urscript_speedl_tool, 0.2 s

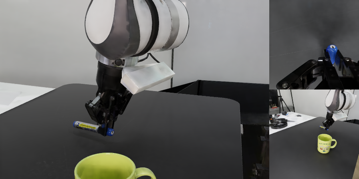R -66 272 589, -16 98 13, -59 1 -81, 17. Camera 316, 0 29 96, 100 0 0

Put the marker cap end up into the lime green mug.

speedl(in_tool([0.056, 0.113, -0.141, 0.06, 0.51, 0.54]), a=5)
rq_move(253)
